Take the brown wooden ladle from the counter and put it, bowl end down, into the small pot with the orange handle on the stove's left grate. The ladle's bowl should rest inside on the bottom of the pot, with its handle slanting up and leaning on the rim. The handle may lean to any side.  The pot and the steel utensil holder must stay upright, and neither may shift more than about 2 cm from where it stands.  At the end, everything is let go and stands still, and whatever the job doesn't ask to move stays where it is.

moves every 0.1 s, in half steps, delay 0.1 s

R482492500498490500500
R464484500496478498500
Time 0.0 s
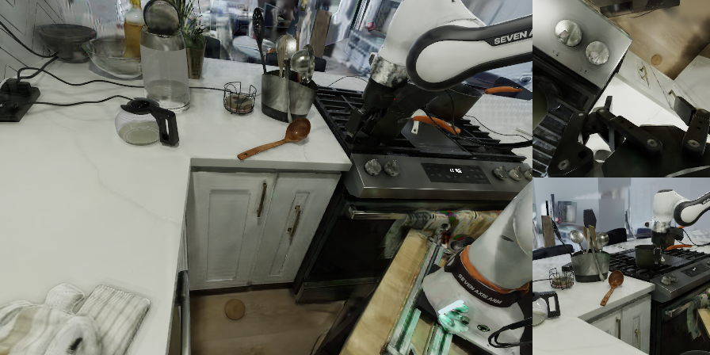C539 R576583406503599513426511434084e655483317

R440474503494464497500
R422468505492456497500
R414466508489452495500
R410470508487450493500
R411474510487448491500
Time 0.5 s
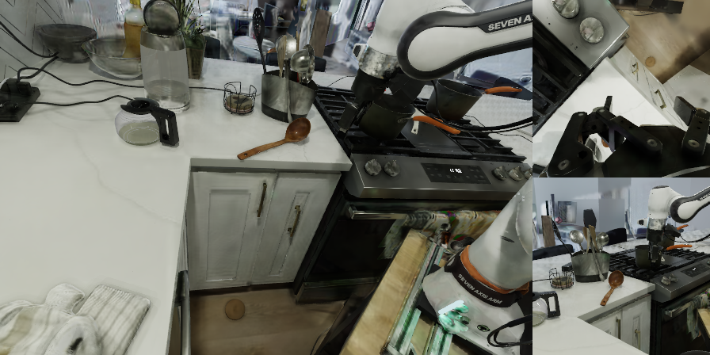C539 R565579406501599512443511419084e652482321

R411478510487448491500
R409482512489448491500
R409484512489448489500
R409488510489448489500
R407492510489448489500
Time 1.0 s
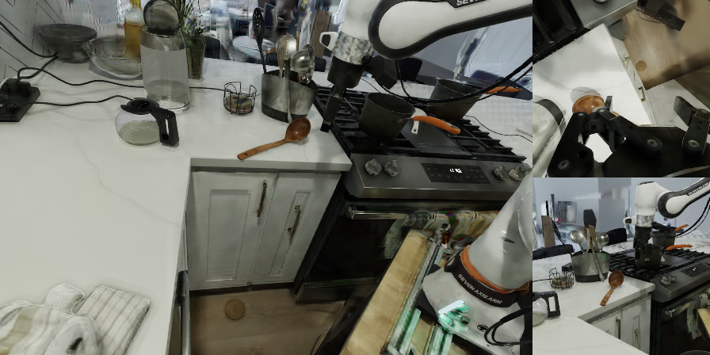C539 R549576406502600509472509404084e642482331

R407496510491448489500
R407500510491446489500
R407504510493446489500
R405506511493446489500
R405512511495448489500
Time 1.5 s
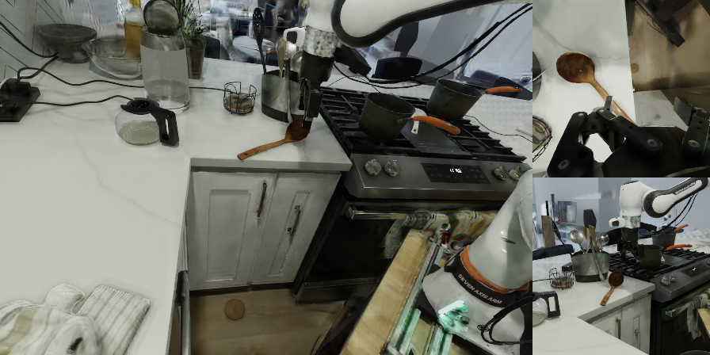C539 R533576406505600506506506400084e629483339

R407514512494448487500
R407518514496448486500
R407522516498446486500
R432514518501462490500
R438516517501464490500
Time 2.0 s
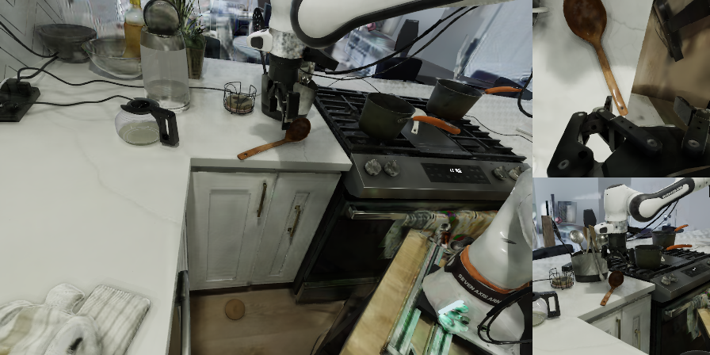C539 R517580406509599506537502407084e616488346

R445514516501468490500
R449512516501468490500
R459508513501474492500
R463508512501478494500
R469506512501480494500
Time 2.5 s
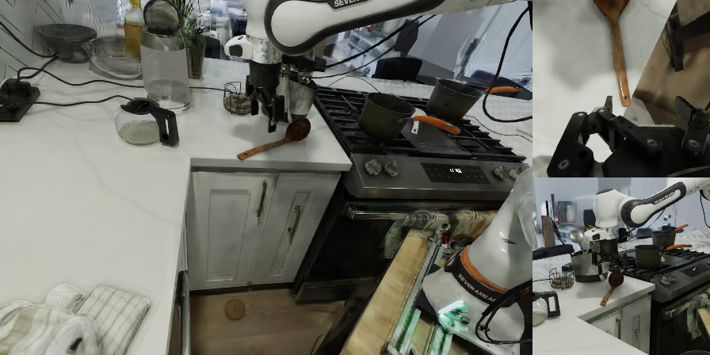C539 R508584407511599508553501415084e607493350

R473504513503482494500
R475502511503484494500
R477502511502486496500
R477502509502486496500
R479504510502486496500
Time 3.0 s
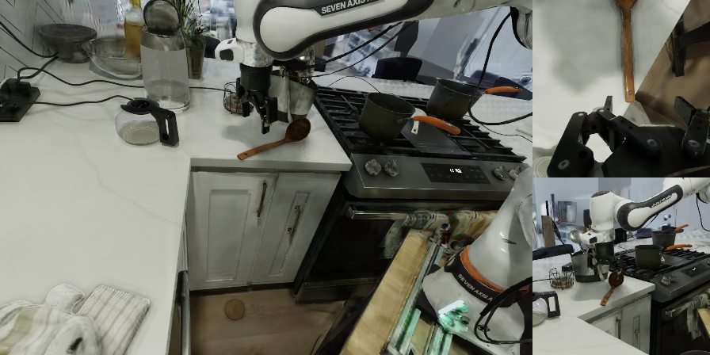C539 R504586407512599510560501420084e603495352

R483502510501488494500
R487500510502492496500
R491498509502494496500
R495496509
R497494508
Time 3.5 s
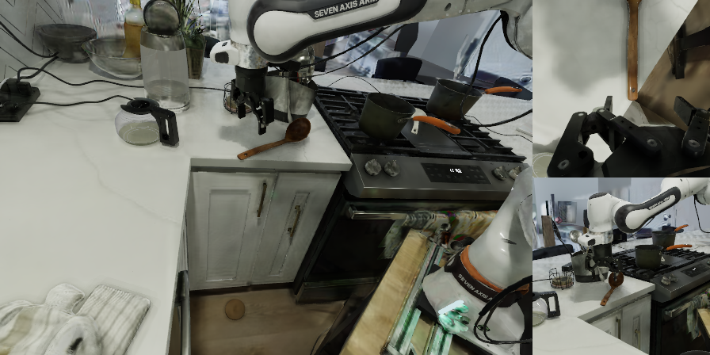C539 R502587408512599510564500423084e601497353

R497494508
R497494506
R496498504
hold
hold
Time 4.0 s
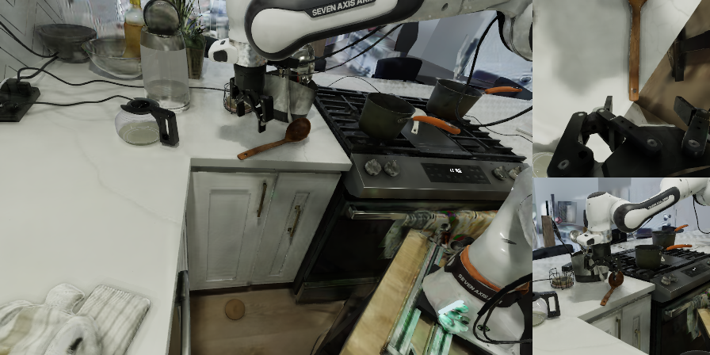C539 R501586408513599511565500424084e601497353

hold
hold
hold
hold
R513524509504500496466
R524550519507500491466
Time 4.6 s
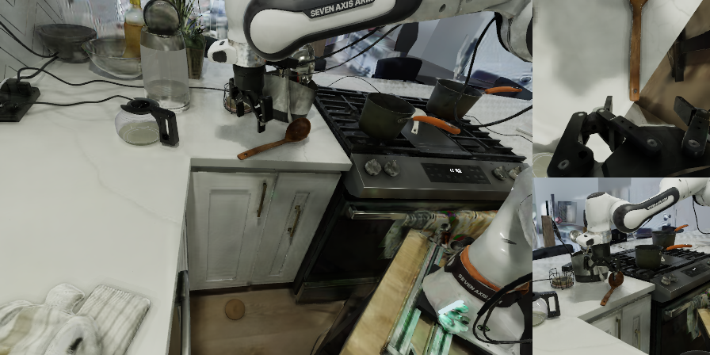C539 R501587409514598511565500424083e600498353

R524550517507502491470
R528566519509502491480
R526568519509504493490
R524566517511504493500
R522560516511506495500
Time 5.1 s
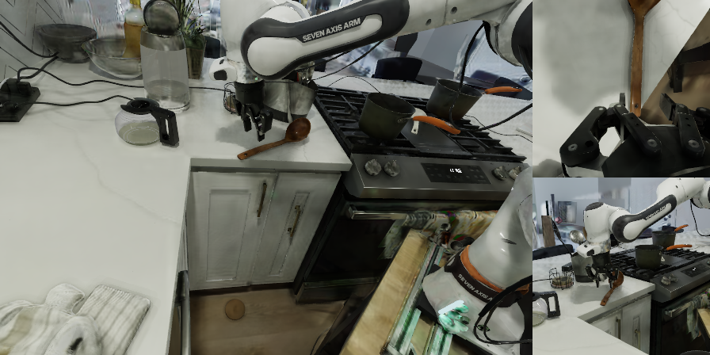C539 R505596412521597515566497425051e598500355

R515546510510506499500
R513538507508504499500
R511532505508504501500
R510528503508504501500
R508528503508504501500
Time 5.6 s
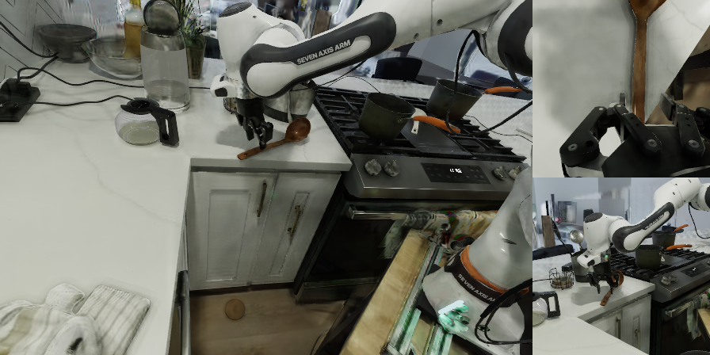C539 R508603414525595518566497425051e596502356

R508526501508504501500
R508526501508504501500
R508526501506504501500
R506524501506506501500
R504518502506506503500
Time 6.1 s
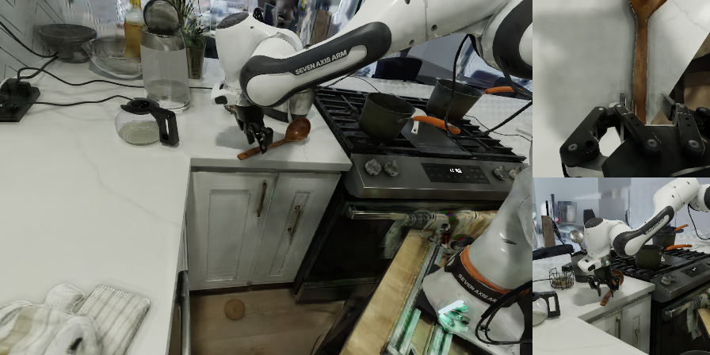C539 R509607415527594520566497425051e595503356

R504512502506504503500
R502508500505504506500
R502506498505504506500
R502506498505504506500
R506506497
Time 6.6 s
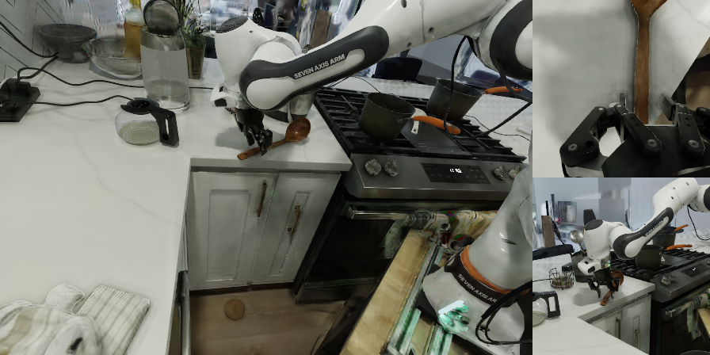C539 R509608415527594521566498425051e594503356

R508502495
R508496497
R506492497
R506490499
R504492500
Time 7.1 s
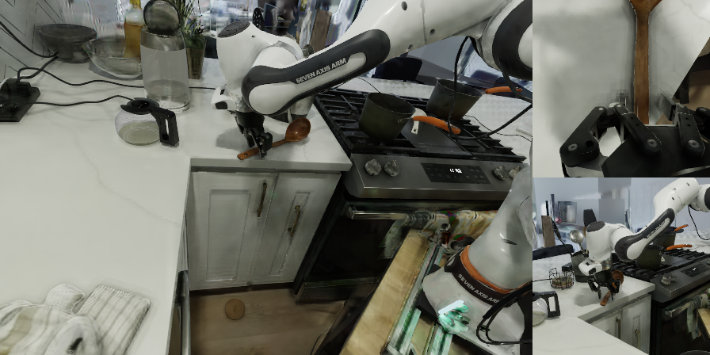C539 R509609415526594522565500424051e594503355

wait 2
R498504500
R498504500
R496504500
R496502500
R496502500
R496502500
R496502500
R496502500
R496502500
R496502500
R496502502
R496502502
R496502502500500500460
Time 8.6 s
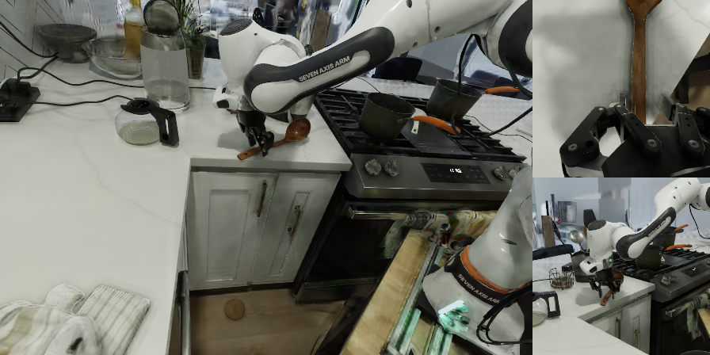C539 R510608415526594522565500424051e595502355

R496502502500500500460
R496502502500500500460
R496500502500500500464
R496500502500500500474
R498500500500500500478
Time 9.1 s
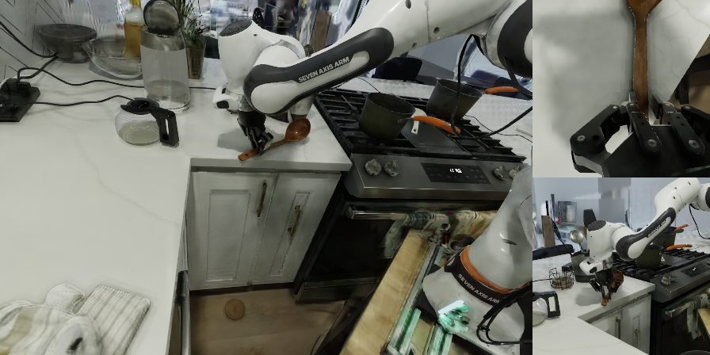C539 R510609415526594522565500424023e595502355

R498500500500500500479
R500500500500500498479
hold
hold
hold
R504500498
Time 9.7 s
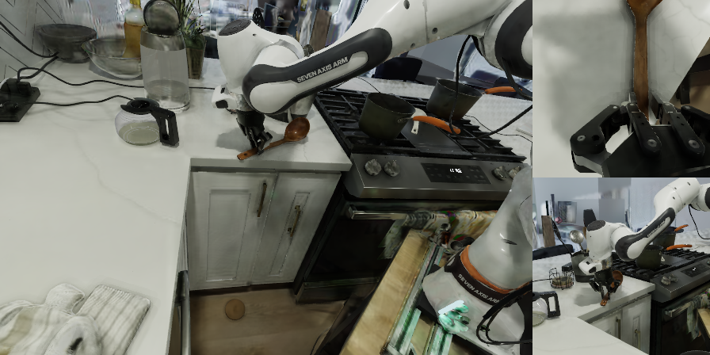C539 R509609415526594523565501424022e595502355

R506474497
R508450499
R521408504498500500490
R535374508496500502490
R558350512494498505490
R576342512493498507490
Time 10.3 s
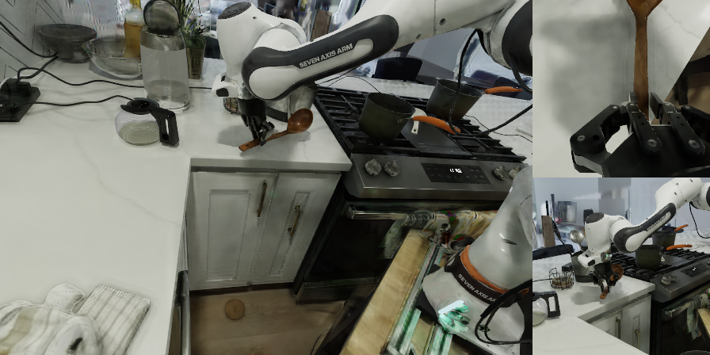C539 R510599417527593523564500423022e597500354

R592348512489498509490
R604360511487498511490
R616376509485498512490
R624386508485498512490
R630394510485498514490
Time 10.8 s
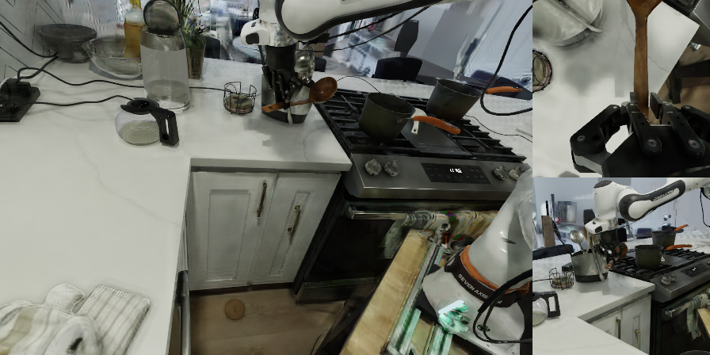C539 R524571424523595520564501423022e611491350

R632398509484496516490
R634404509482496518490
R634406509480496520490
R634412509479496525490
R634418511477496529490
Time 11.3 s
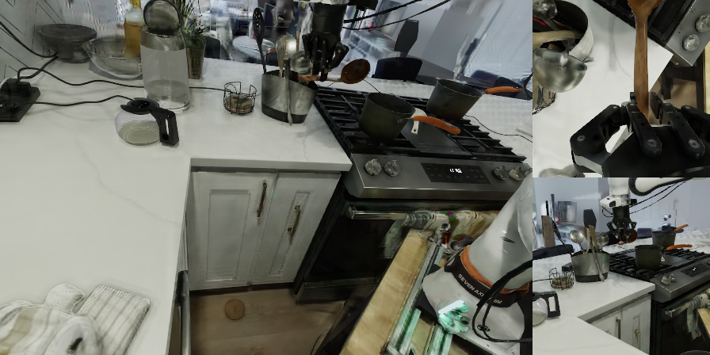C539 R546551431515598512564499423022e626485345

R622436509477496529490
R609452506477496529490
R597466501479496529490
R566482495483496524490
R564490495483496526490
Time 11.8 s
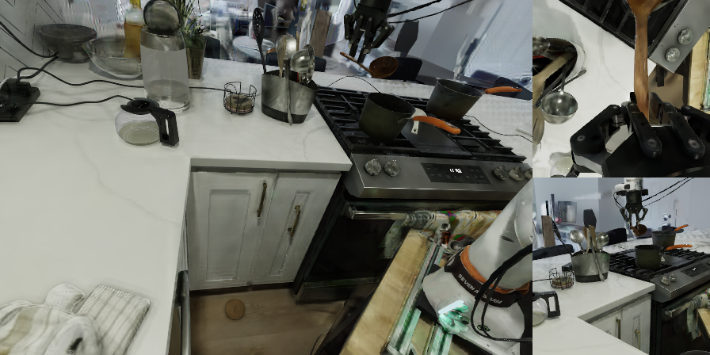C539 R567539436501600499563499423022e636482341

R562494495481496526490
R566496499479496529490
R560494497483496526490
R550498496485496524490
R538500494487496524490
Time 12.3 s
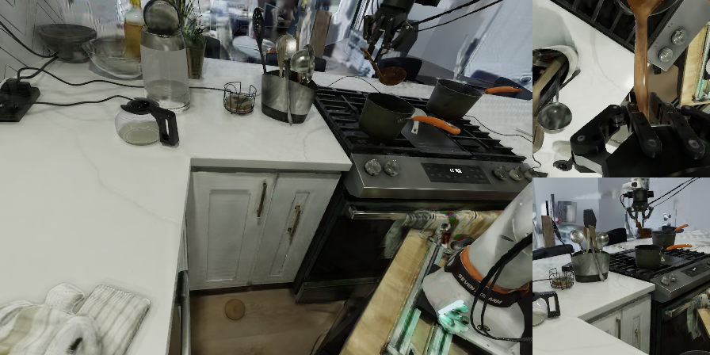C539 R579539439490599488564497423022e640482342

R527500491488496521490
R523502491490498519490
R519502492492498517490
R517504494492498517490
R515504494492496517490
